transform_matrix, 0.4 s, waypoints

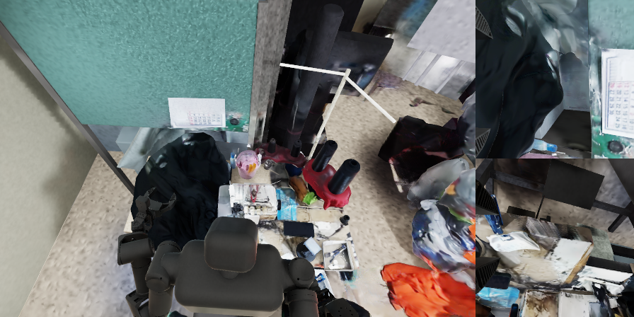R 74 -289 43, 67 34 -66, 63 21 75, 50. L 373 343 188, 94 -24 -26, -25 -97 0, 94. Camera -129 -23 1232, 56 2 -83, 6 -100 1
right matrix: -0.391 0.632 0.670 0.074 0.918 0.211 0.337 -0.289 0.072 0.746 -0.662 0.043; gripper: 0.050
left matrix: 0.249 -0.249 0.936 0.373 -0.066 -0.969 -0.240 0.343 0.966 -0.002 -0.257 0.188; gripper: 0.094

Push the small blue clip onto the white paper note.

right matrix: -0.334 0.444 0.831 0.058 0.942 0.119 0.315 -0.297 0.041 0.888 -0.458 0.029; gripper: 0.049
